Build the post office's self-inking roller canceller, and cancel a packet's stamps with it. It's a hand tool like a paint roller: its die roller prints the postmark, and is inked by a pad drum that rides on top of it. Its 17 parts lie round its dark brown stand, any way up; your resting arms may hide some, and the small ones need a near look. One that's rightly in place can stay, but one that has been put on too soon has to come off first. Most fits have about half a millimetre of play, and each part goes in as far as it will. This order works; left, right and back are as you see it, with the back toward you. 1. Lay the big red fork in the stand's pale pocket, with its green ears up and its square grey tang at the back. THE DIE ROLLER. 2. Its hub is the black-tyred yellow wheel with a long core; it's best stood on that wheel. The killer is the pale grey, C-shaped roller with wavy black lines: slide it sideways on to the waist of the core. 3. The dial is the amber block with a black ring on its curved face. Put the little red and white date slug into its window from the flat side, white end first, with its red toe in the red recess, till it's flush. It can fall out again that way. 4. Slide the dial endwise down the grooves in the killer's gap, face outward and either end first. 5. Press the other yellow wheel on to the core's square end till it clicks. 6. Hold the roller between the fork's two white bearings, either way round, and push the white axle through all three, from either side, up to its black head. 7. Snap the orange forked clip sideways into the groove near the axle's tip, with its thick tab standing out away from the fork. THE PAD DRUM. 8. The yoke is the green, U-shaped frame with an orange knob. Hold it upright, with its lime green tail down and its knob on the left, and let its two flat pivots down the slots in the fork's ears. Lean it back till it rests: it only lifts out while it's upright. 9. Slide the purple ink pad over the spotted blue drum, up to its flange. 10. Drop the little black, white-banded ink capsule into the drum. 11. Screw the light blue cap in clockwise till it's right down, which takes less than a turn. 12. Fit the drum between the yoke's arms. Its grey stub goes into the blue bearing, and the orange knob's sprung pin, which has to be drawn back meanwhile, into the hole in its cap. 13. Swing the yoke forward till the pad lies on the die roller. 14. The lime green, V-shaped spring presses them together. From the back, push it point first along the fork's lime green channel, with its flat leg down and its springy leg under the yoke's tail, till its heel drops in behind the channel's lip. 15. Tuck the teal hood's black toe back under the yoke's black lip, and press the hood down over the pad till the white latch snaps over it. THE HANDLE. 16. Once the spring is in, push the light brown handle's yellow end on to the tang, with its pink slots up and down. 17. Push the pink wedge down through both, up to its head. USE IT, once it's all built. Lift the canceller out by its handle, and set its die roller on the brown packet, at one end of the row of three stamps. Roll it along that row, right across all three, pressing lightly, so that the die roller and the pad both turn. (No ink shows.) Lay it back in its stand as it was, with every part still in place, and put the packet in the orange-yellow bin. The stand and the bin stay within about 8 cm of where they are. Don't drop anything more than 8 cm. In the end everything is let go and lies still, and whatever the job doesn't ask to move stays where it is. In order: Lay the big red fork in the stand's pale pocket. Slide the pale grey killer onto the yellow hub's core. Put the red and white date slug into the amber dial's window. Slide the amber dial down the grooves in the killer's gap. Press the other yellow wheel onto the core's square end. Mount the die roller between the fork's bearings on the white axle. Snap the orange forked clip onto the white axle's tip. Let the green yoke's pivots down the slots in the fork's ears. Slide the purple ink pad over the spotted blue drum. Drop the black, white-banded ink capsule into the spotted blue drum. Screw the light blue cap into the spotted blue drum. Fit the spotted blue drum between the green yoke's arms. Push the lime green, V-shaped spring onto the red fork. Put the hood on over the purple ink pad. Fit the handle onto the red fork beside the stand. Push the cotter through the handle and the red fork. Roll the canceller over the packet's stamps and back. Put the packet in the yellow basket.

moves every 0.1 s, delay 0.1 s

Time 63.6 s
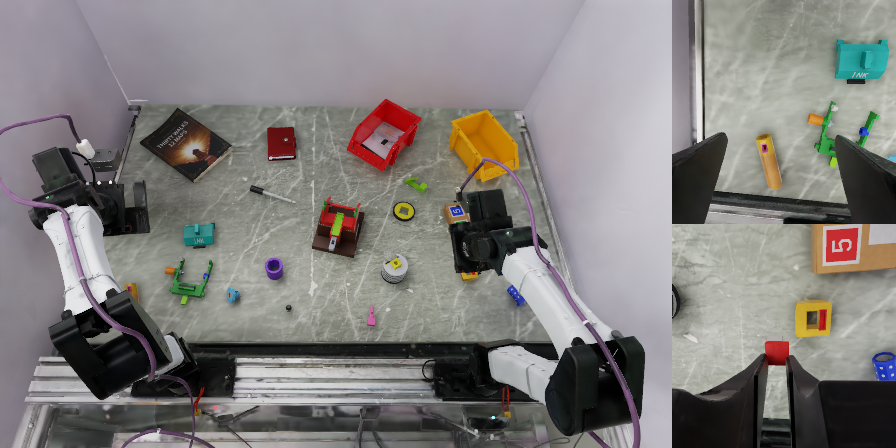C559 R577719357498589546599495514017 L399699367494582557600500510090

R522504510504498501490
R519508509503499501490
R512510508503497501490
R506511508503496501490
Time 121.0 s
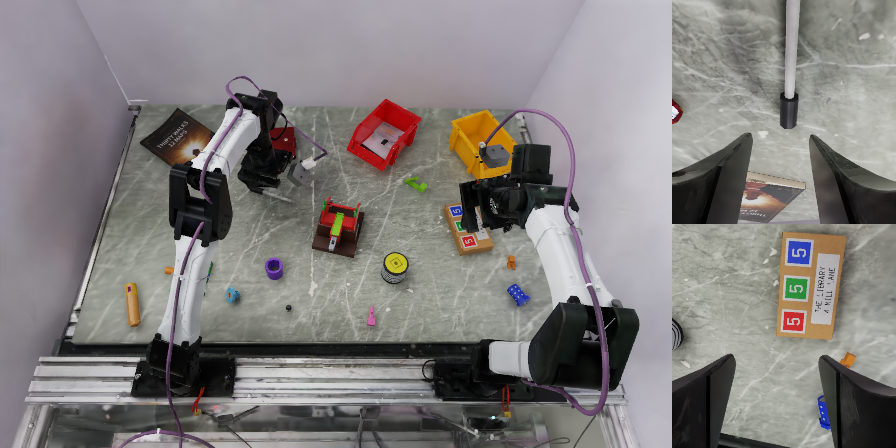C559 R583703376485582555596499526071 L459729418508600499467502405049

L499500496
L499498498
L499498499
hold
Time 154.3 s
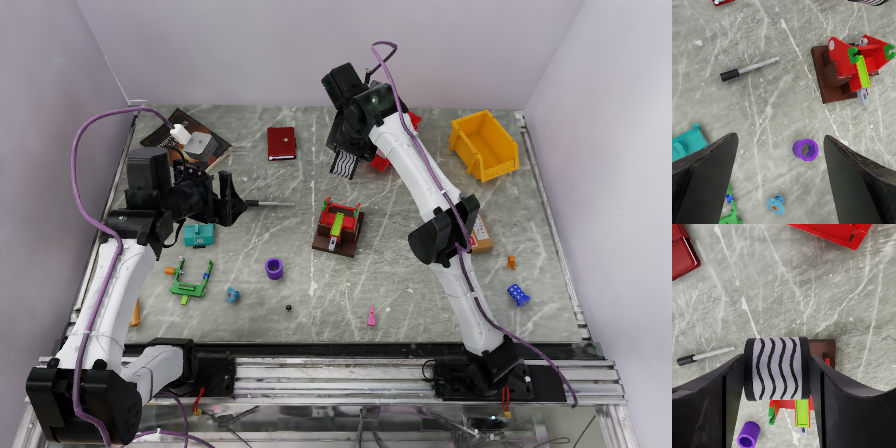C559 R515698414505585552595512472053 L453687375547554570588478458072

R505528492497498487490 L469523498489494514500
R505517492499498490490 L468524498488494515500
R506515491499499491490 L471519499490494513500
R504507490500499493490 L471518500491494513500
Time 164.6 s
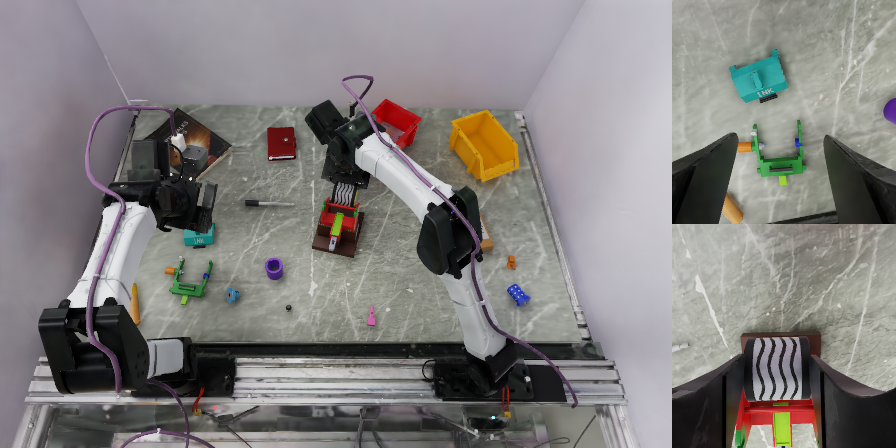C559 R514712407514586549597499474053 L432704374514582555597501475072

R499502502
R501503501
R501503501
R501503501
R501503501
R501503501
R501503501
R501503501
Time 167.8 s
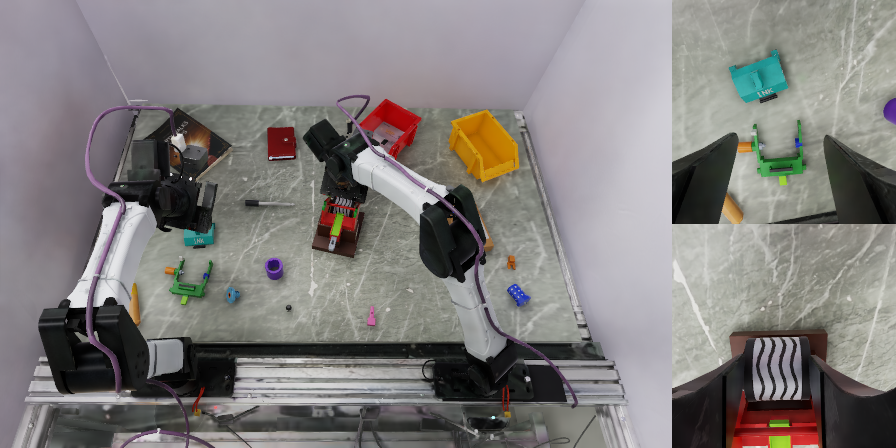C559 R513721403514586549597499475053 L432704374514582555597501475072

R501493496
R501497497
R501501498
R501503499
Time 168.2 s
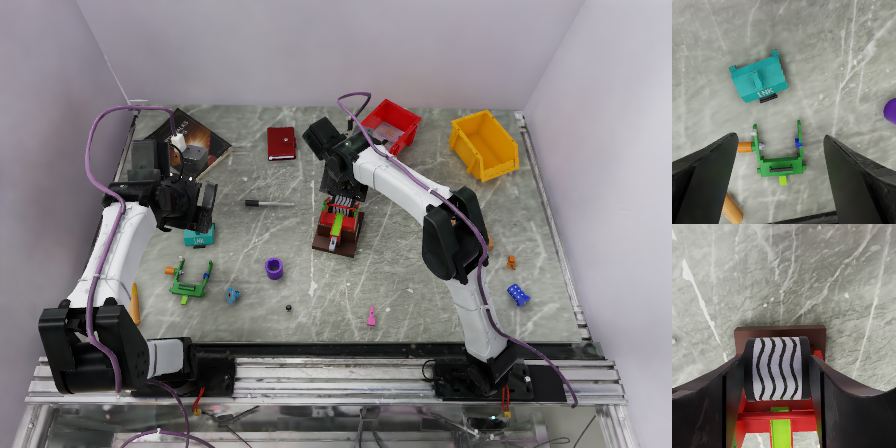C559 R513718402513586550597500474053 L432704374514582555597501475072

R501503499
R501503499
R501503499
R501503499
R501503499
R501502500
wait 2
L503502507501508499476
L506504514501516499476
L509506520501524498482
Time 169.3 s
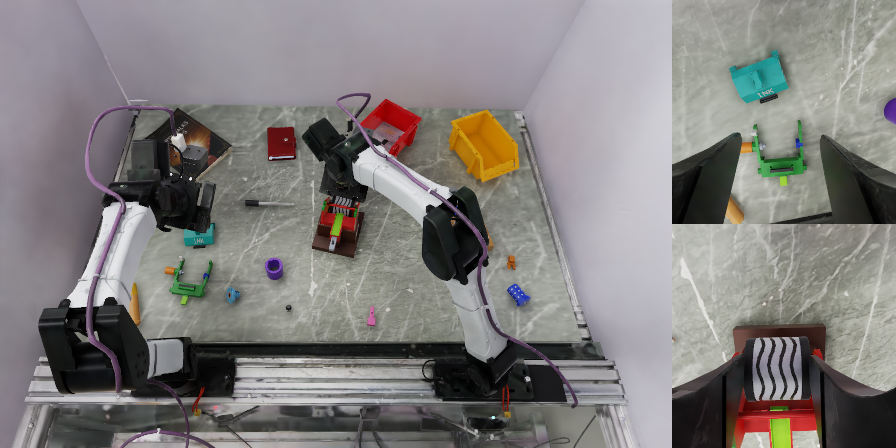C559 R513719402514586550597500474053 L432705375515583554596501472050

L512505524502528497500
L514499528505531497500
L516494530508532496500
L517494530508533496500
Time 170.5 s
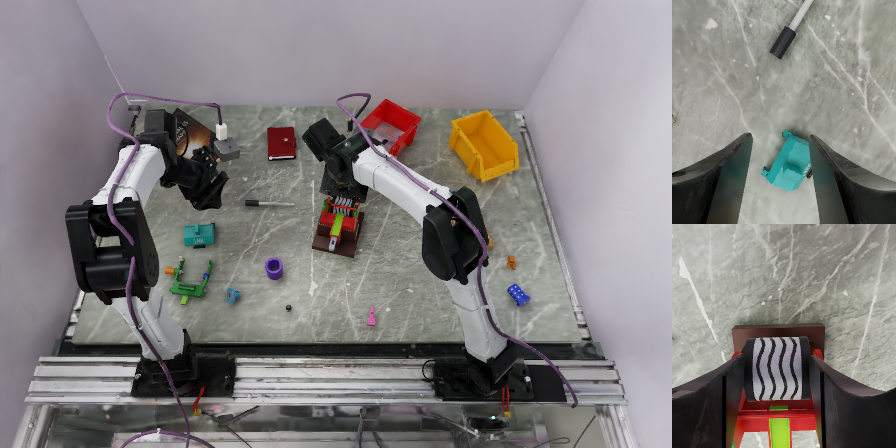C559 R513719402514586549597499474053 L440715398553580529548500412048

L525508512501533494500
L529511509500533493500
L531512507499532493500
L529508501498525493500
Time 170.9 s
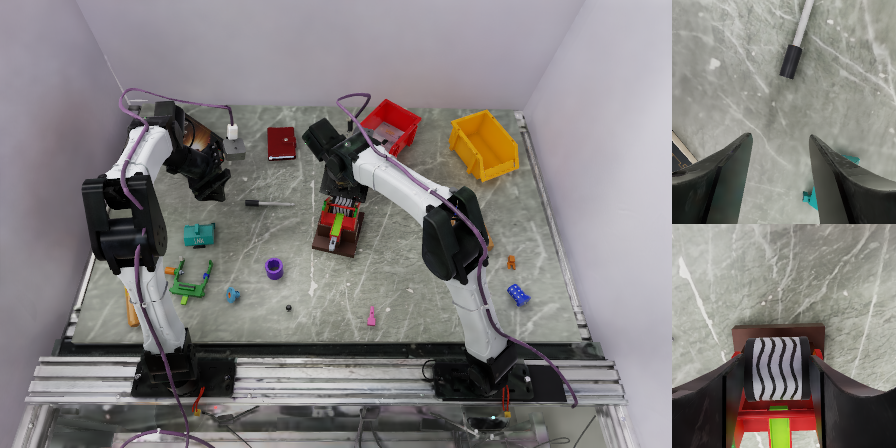C559 R513719402514586549597499474053 L443721407560578516522503403048

L527507496498520494500
L525504492497515494500
L524502494498512494500
L522502495498510494500
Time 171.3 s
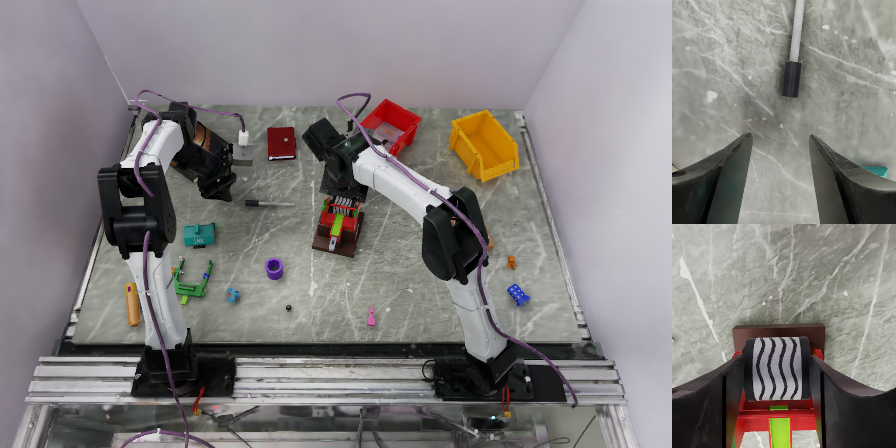C559 R513718402514586550597499474053 L446725408562578507508503400048

L521503493497508494500
L519502493497506494500
L519501494497505494500
L520502494497504494500
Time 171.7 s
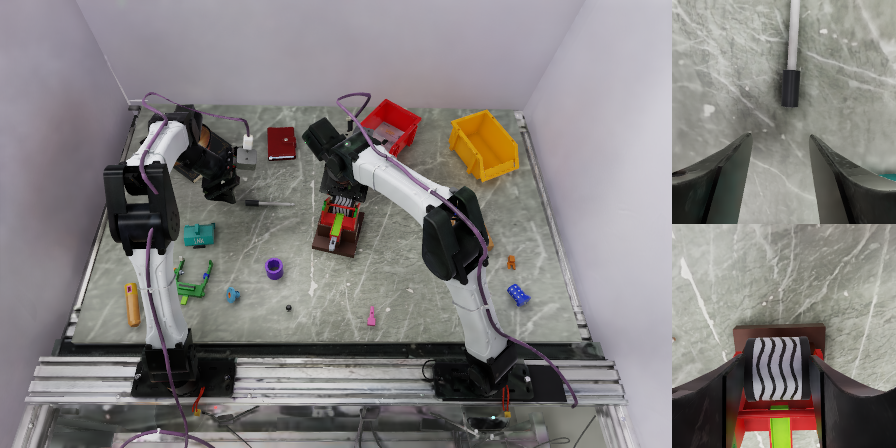C559 R513718402514586550597499474053 L448727408562578505504503400048

L520503494497504494500
L519503494497503494500
L518502492496503494500
L516502491495503494500
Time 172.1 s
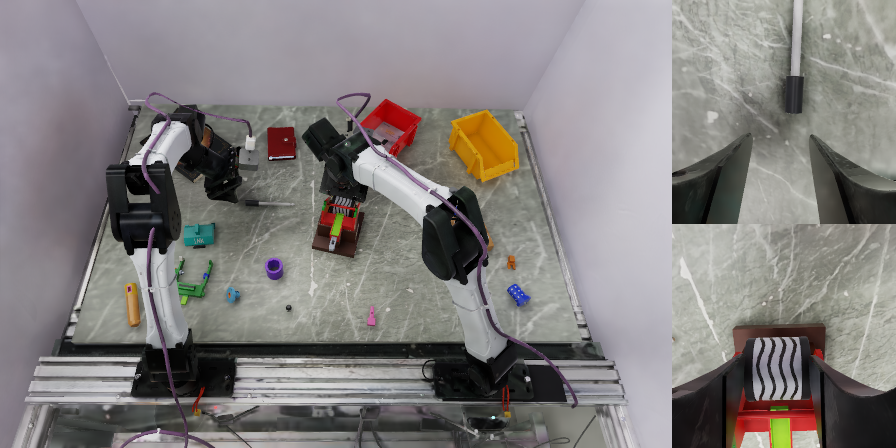C559 R513719402514586549597499474053 L449728409563578506503505400048

L516502489494503494500
L516502489494503494500
L515500489495503495500
L514499490495502495500
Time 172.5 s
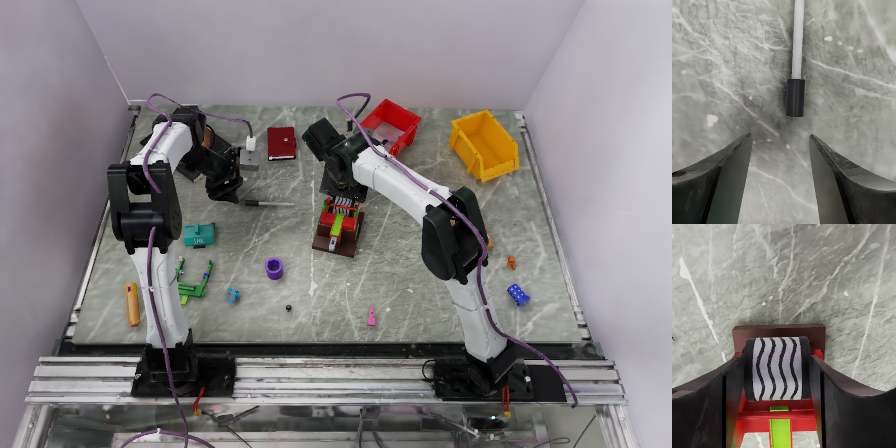C559 R513719402514586549597499474053 L451729409564577504502504400048

L510498491496502497500
L505498494497501498500
L500499497
L498499500
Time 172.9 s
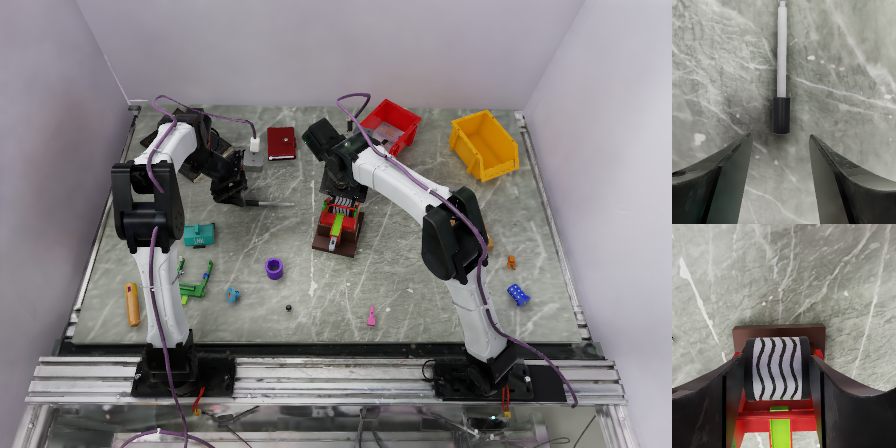C559 R513719402514586549597499474053 L454729406567575500500499400048

L498499502
L498498504
L498498504
L498498504
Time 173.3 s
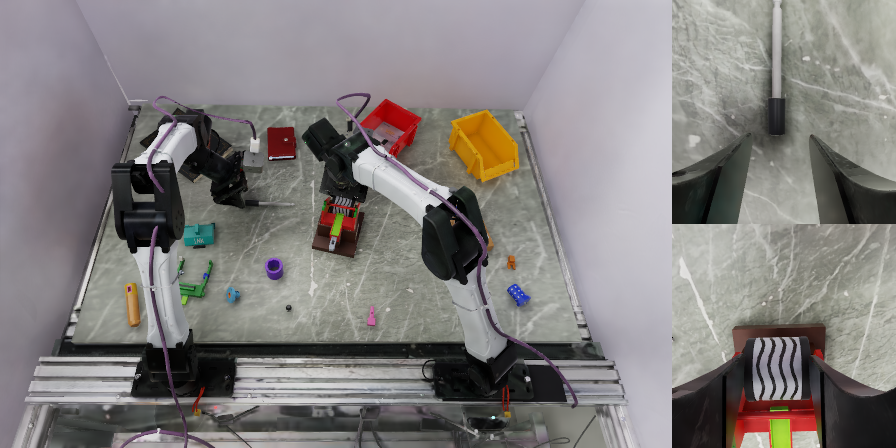C559 R513719402514586549597499474053 L454729406567575499500499400048

L498499503
L498500502
L498500501
L498500501
L498500501
L500506501501499502500
L502511501501499503500
L503514501500499504500
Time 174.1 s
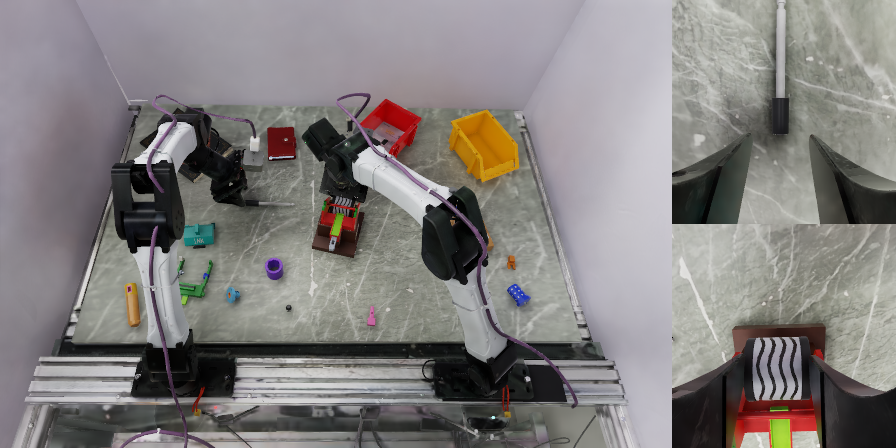C559 R513719402514586549597499474053 L454728407567575501500501400048

L504517498499499504500
L505518495498499504500
L505520493497499504500
L504520493497499504500
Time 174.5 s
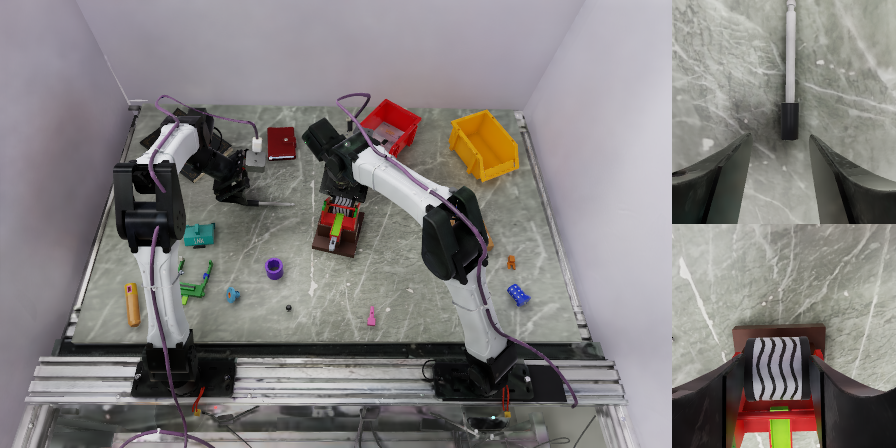C559 R513719402514586549597499474053 L455730408566575502500503400048

L503519495497499504500
L503518495497499504500
L502516494496499504500
L501515493496499504500
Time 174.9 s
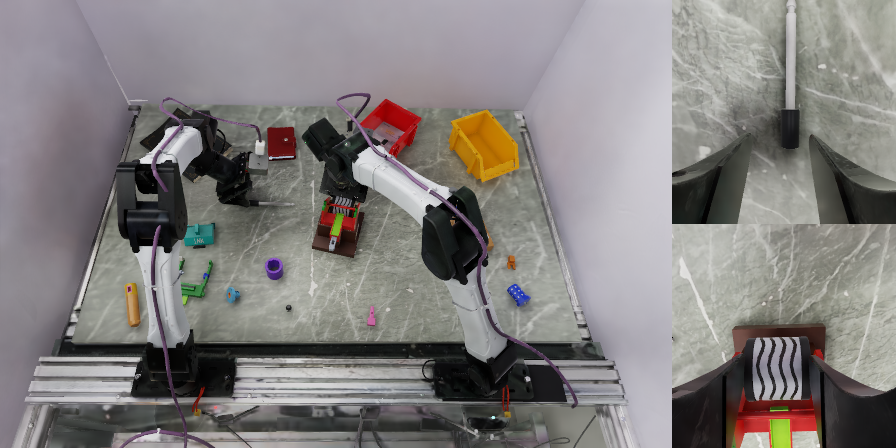C559 R513719402514586549597499474053 L456732409566575502499504400048

L500513492496499503500
L499512492497499503500
L499512492497499503500
L499512492496499503500
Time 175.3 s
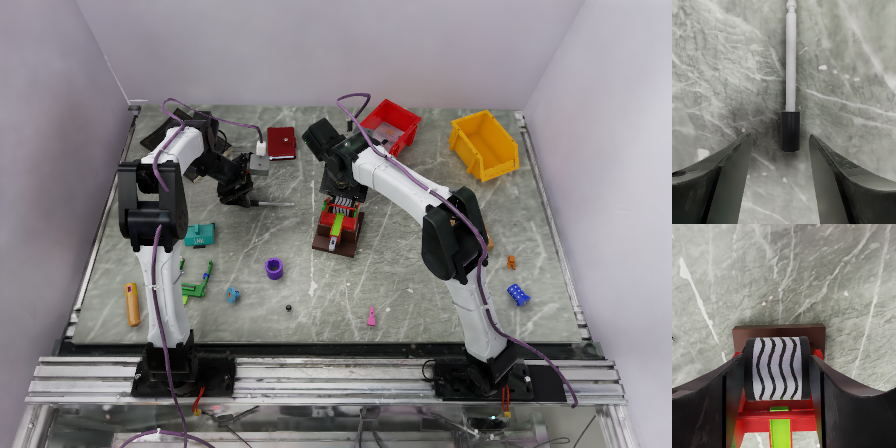C559 R513719402514586549597499474053 L456733408566575502499503400048

L499508494497499503500
L500504497
L501503498
hold
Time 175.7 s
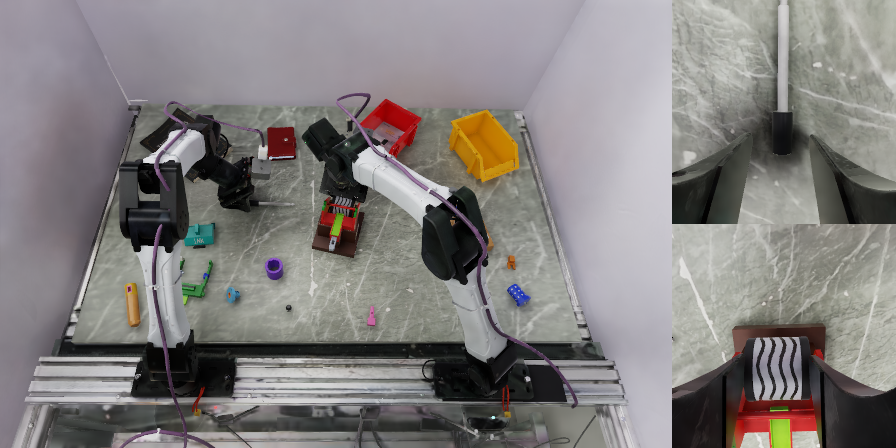C559 R513719402514586549597499474053 L456736407564577500500500400048

hold
L500498501
L500498501
L500498501
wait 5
L500498500500500500460
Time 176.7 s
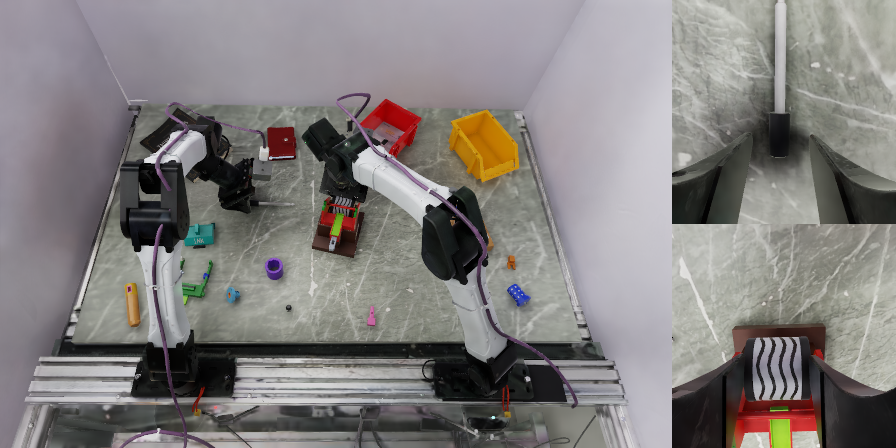C559 R513719402514586549597499474053 L456736406564577500500500400048

L500498501500500500460
L500498501500500500463
L500498501500500500485
L500498501500500500485
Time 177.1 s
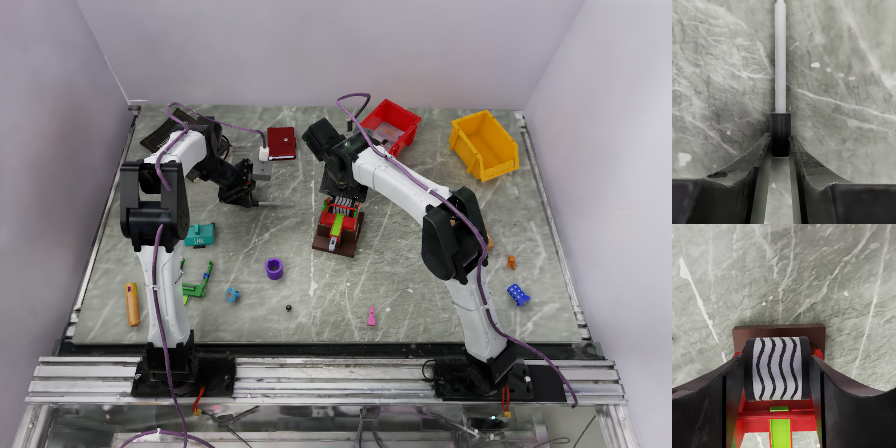C559 R513719402514586549597499474053 L456736406564577500500500400015

L500498501500500500485
hold
hold
hold
hold
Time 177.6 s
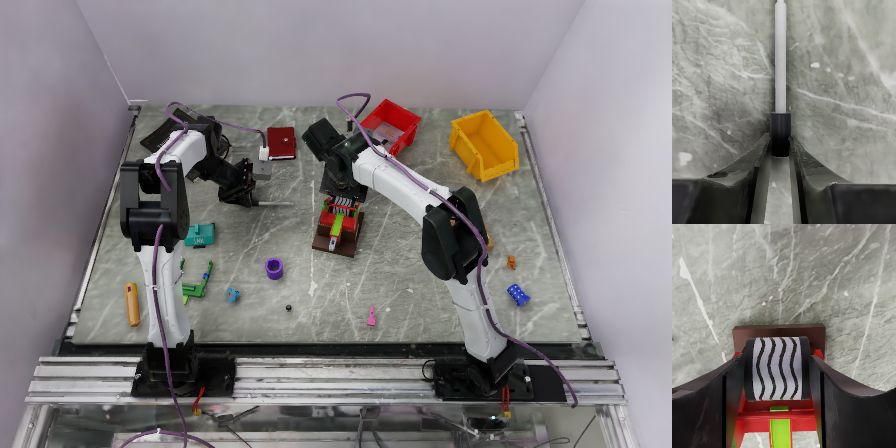C559 R513719402514586549597499474053 L456735407564577500500500400015

hold
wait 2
L500492500
L500483500
L501475500504501499490
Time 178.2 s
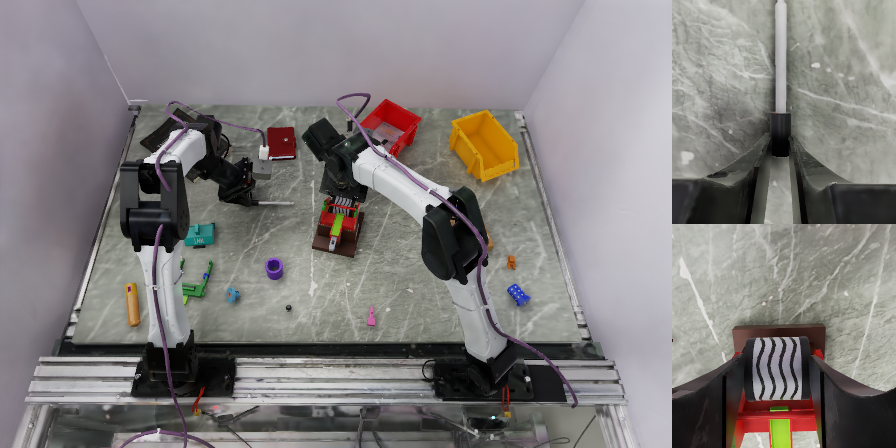C559 R513719402514586549597499474053 L456734407564577500500500400015

L502471499508502498490
L505474497515504497490
L507473498522506496490
L510476500527508495490
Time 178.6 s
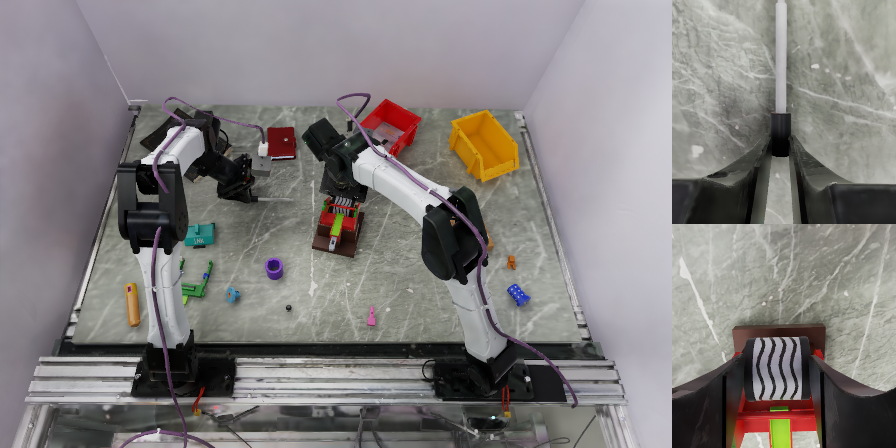C559 R513719402514586549597499474053 L456730405564577503499505400015

L512479506531509493490
L514483510533510492490
L516484511534510492490
L516482512535511492490
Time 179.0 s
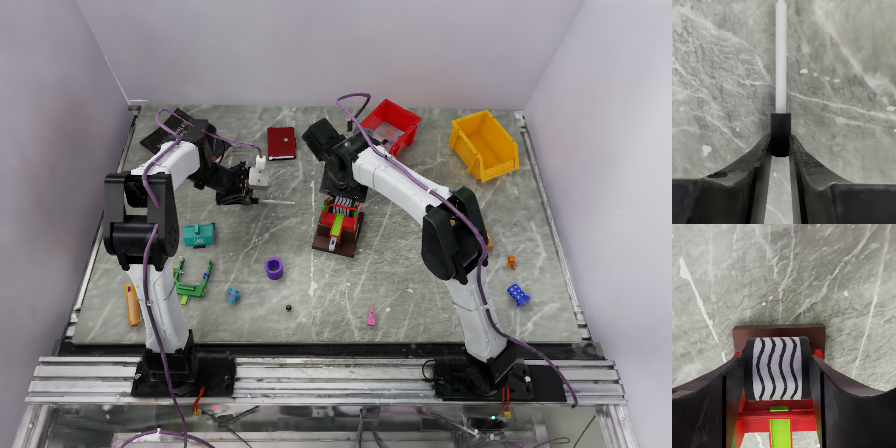C559 R513719402514586549597499474053 L458729403567573514494525403015

L517480514536511491490
L518479513537511491490
L518479512537511491490
L519478511537511492490
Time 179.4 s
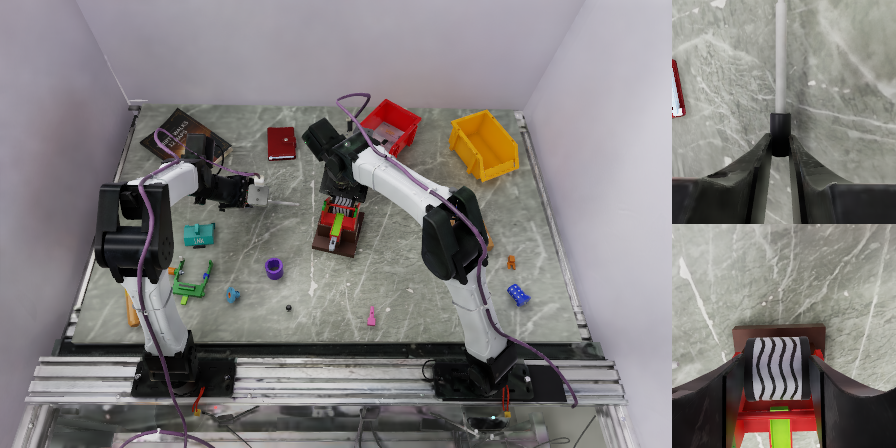C559 R513719402514586549597499474053 L460730404572564526489548413015

L520476511537511492490
L521475510538512492490
L523475508538512492490
L524474506535511493490
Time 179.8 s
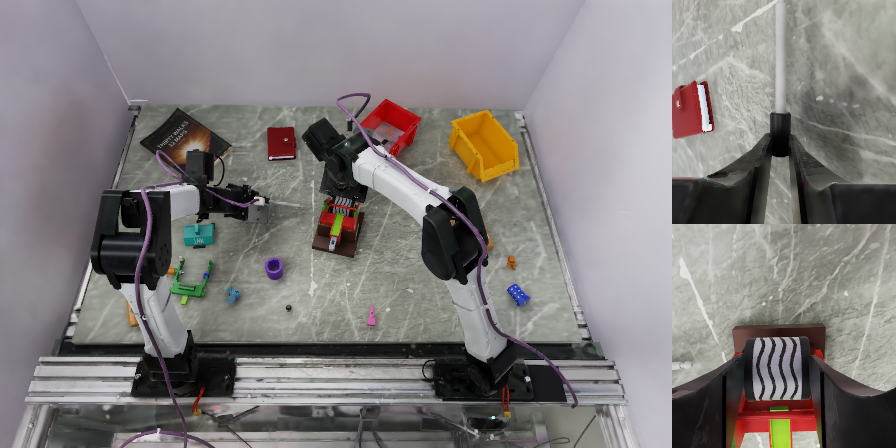C559 R513719402514586549597499474053 L464730405577553535487568428015

L524473505531510493490
L523474504527508494490
L517477503521507495490
L514482500515505496490
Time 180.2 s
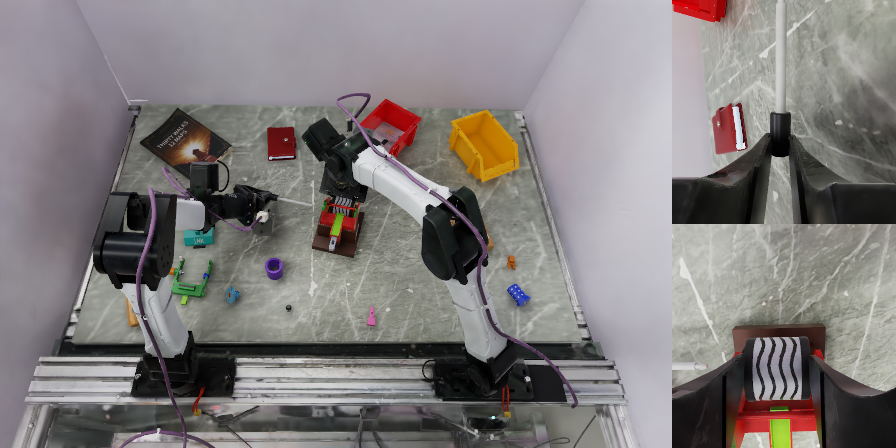C559 R513719402514586549597499474053 L470727406582542540486582444015

L513486498510504497490
L513491495507503497490
L514494492505502498490
L513496492504502498490
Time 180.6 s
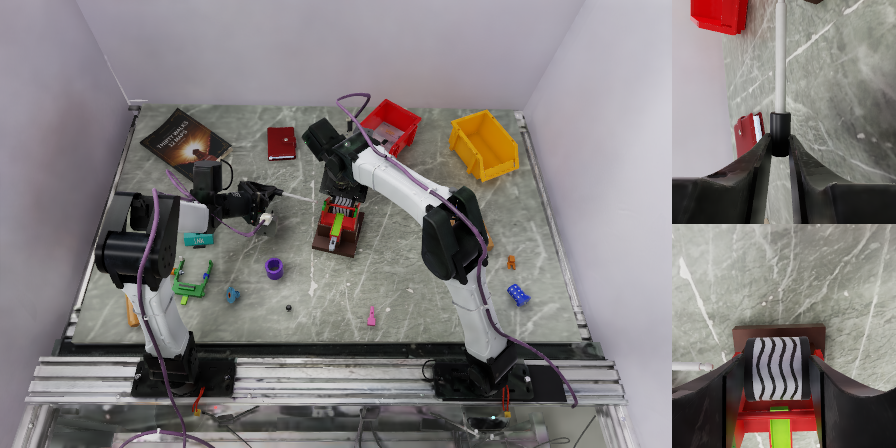C559 R513719402514586549597499474053 L473725407583538540485585450015

L508495494503501498490
L504495497503500498490
L501495497503499499490
L500496497503499499490
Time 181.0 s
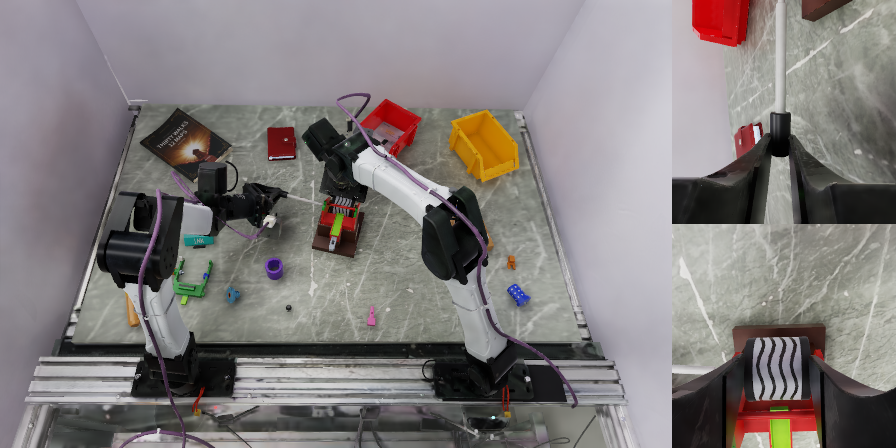C559 R513719402514586549597499474053 L475725406584538539485585450015

L500496497504499499490
L500496497504499499490
L500496498503499499490
L501493501503500499490
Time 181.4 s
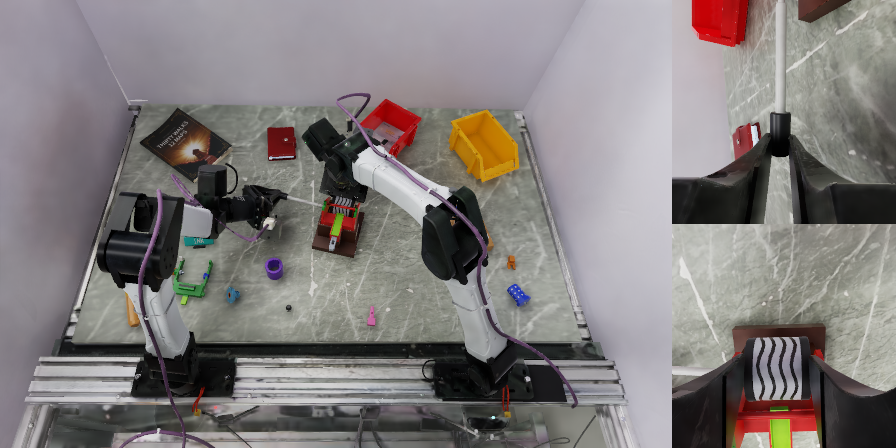C559 R513719402514586549597499474053 L475726405584537540486585450015

L501492502503500500490
L500493502
L500495501
L500497500
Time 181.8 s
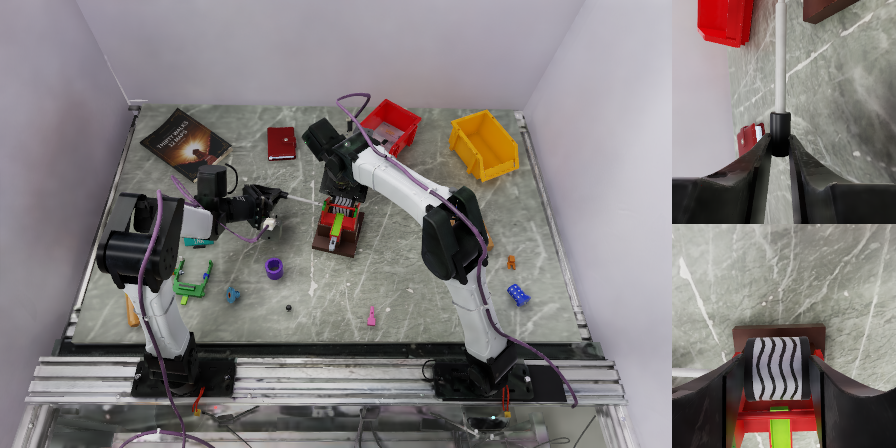C559 R513719402514586549597499474053 L475724405584536541487587452015

hold
hold
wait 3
L501501499500497501490
L502500498501493502490
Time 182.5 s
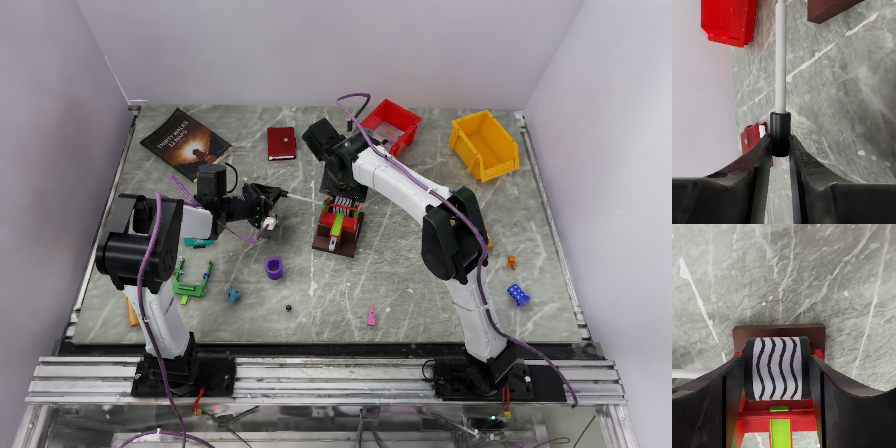C559 R513719402514586549597499474053 L475723406584536541487587452015

L502500497501493502490
L500498500501495501490
L497497504501496500490
L495498505501497500490
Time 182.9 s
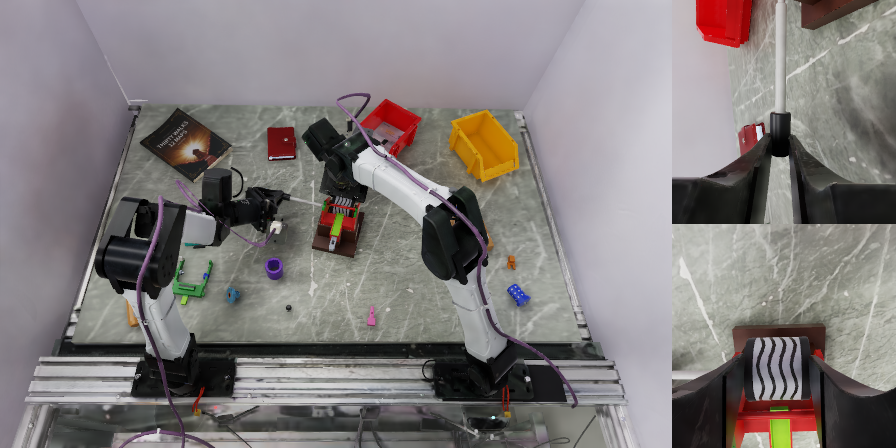C559 R513719402514586549597499474053 L477724404581538544486587452015

L496498504
L497498504
L497498503
L498498502
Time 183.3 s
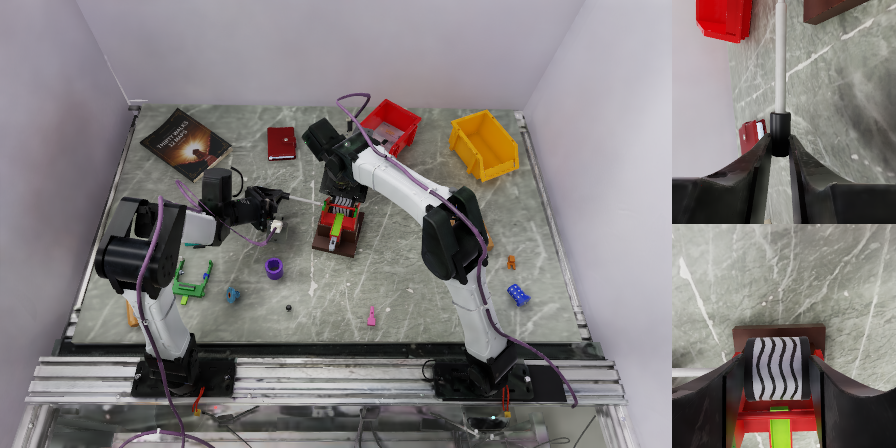C559 R513719402514586549597499474053 L476724404581538545487587452015

L498499502
hold
hold
hold
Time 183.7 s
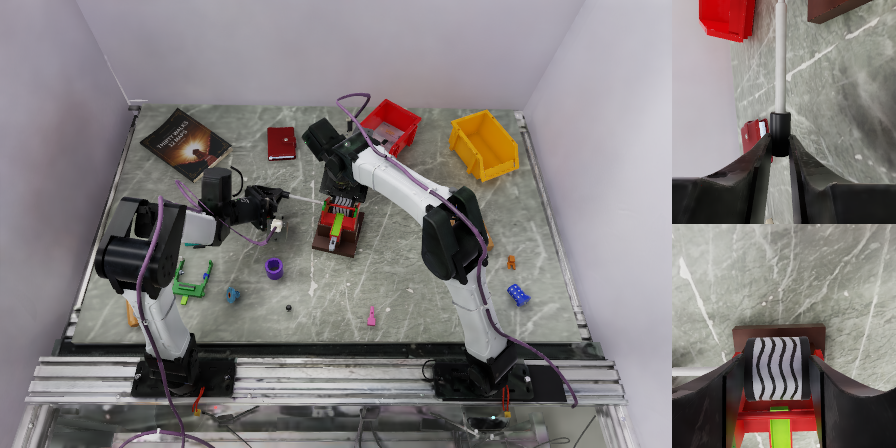C559 R513719402514586549597499474053 L476723405581537546487587452015

L503501499
L506501498
L506501498
L508501498
L511502496
L511503495
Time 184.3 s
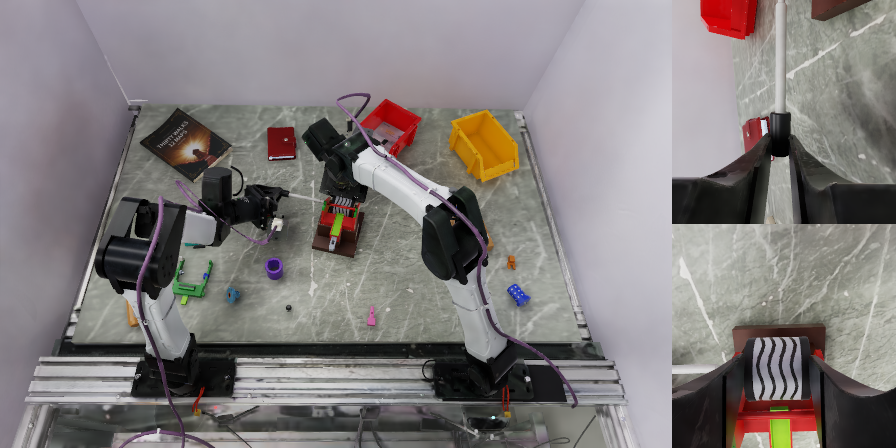C559 R513719402514586549597499474053 L477723405580537547488587453015

L509503496
L506503496
L504503497
L504503496
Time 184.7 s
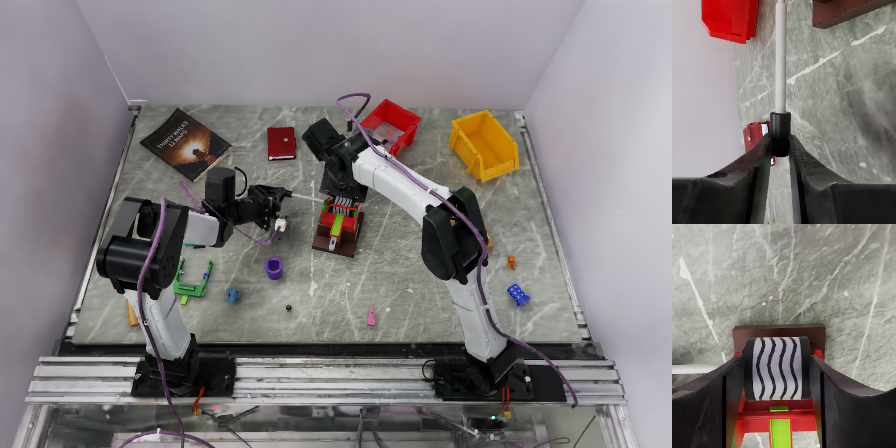C559 R513719402514586549597499474053 L478723405580537547488587453015

L504504496
L504503496
L503503497
L502503497
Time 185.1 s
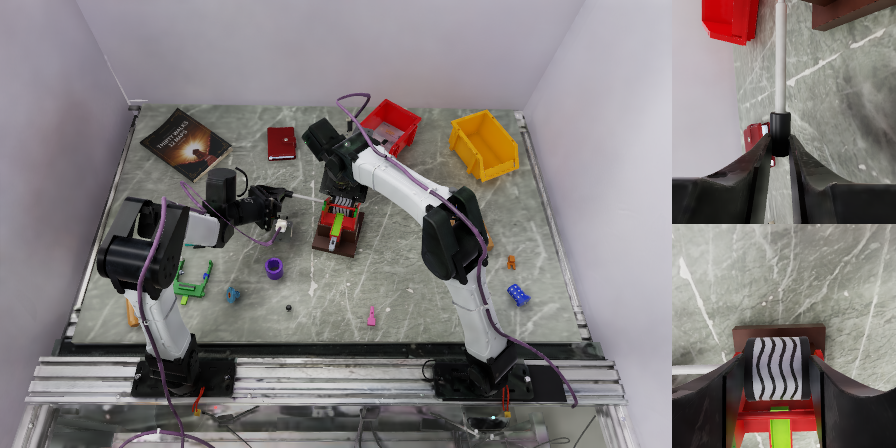C559 R513719402514586549597499474053 L478723405580536547488588453015

L501503498
L501504498
L501503498
L501503498
L501503498
L501503498
L501503498
L501503498
L501503498
L501503498
L500503498
L498504497
L499504497
L499505496
L500506495
L501507494
L500507494
